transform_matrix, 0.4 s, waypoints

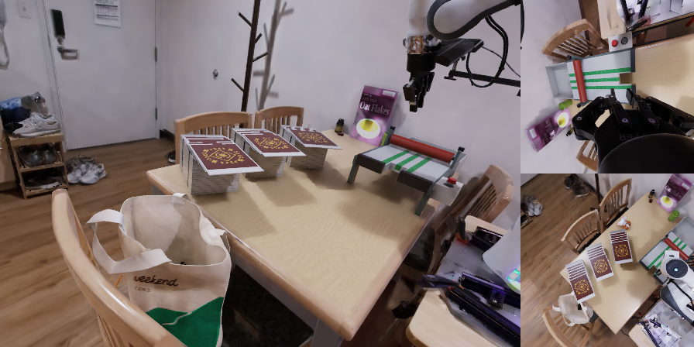R 389 -180 338, -15 -36 -92, 11 92 -38, 31. Camera 152 821 439, 58 -70 -42, -71 -68 15
matrix: -0.983 0.109 -0.149 0.389 0.157 0.918 -0.363 -0.180 0.097 -0.380 -0.920 0.338; gripper: 0.031

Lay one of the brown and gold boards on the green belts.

matrix: -0.976 -0.020 -0.215 0.436 0.117 0.786 -0.606 -0.155 0.182 -0.617 -0.765 0.288
